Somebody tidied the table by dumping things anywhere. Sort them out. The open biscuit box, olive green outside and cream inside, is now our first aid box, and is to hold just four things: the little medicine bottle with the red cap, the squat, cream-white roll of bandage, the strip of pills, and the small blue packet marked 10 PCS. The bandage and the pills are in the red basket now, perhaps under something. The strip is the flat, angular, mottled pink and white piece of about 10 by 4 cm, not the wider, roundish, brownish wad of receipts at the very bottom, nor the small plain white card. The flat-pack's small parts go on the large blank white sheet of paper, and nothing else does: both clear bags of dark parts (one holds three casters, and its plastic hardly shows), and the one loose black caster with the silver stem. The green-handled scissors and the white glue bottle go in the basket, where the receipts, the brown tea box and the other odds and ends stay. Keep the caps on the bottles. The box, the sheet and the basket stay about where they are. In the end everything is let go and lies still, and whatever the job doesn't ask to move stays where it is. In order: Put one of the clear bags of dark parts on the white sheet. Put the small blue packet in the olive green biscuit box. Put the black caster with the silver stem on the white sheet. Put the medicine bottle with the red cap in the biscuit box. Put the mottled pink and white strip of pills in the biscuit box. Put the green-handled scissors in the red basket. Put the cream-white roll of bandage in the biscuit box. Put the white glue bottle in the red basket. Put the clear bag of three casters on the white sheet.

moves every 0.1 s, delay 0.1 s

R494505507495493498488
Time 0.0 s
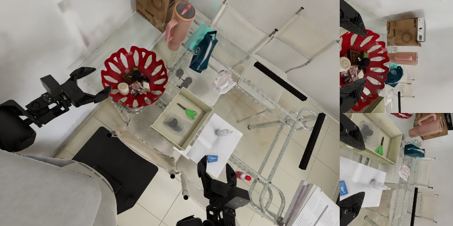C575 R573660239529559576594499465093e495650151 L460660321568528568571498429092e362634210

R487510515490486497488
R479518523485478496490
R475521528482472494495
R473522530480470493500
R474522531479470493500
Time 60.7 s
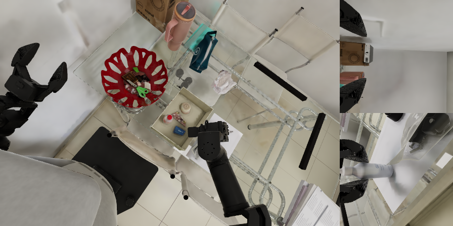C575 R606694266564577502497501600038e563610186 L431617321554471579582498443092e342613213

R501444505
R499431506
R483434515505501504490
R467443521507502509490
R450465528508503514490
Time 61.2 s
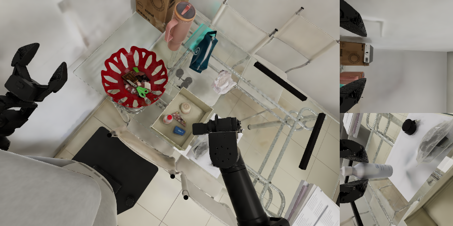C575 R601669267560580501499499600038e566602183 L431617321554471579582498443092e342613213

R442482532509504516490
R436494532509503517490
R436497530509503517490
R436499530509503517490
R435499530509503517490
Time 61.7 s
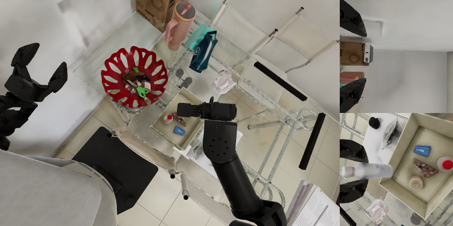C575 R570662282534593511510485598038e565603192 L431617321554471579582498443092e342613213

R435498529508503517490
R435498530508503517490e490508523
R435498530509503518490e489508523
R437497529509503517490
R436497529509503517490
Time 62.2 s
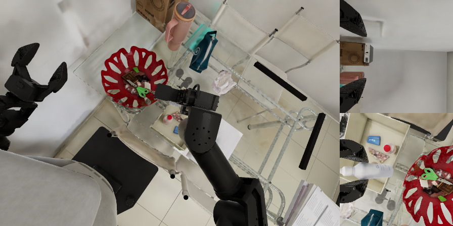C575 R537662297504597524523476594038e558610203 L431617321554471579582498443092e342613213

R434498529508503518490
R434498529508504518490
R436499529509504518490
R436500527508504518490
R437501527507504518490
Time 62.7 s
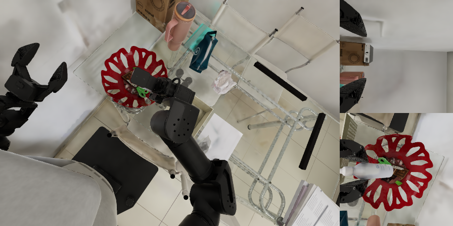C575 R504662312477589540538471588038e545624212 L431617321554471579582498443092e342613213

R441515525507504517490
R447530522507504516490
R467552511503503510490
R484564504500501505490e483520483
R497560500e493511487
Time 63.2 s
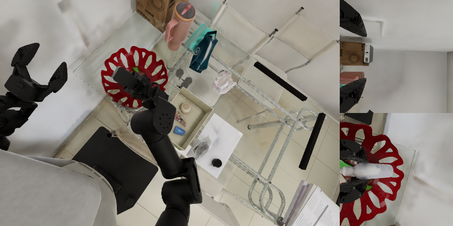C575 R479676323459576551549471582038e527639212 L431617321554471579582498443092e342613213

R501550498
R502535499
R501527499
R499513500
R499504500e503498501
